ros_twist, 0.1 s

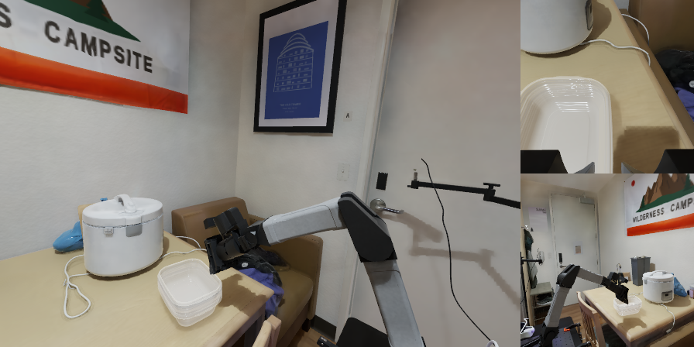R 530 50 113, 79 -18 -59, -22 -98 2, 29. Camera 82 480 520, 57 -81 -14, -81 -58 7

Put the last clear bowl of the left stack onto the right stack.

twist: {linear: {x: -0.105, y: 0.010, z: 0.042}, angular: {x: 0.03, y: 0.12, z: 0.00}}
gripper: {position: 0.061}
